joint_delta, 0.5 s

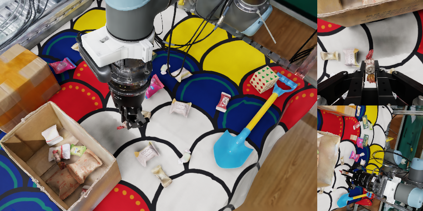R joints -1 -82 92 -107 -89 15, 581 102 133, 12 1 -99, -25 -97 -4, 18. Camera 784 327 744, -41 -28 -87, -62 79 4

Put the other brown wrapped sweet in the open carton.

R499485479516501499500
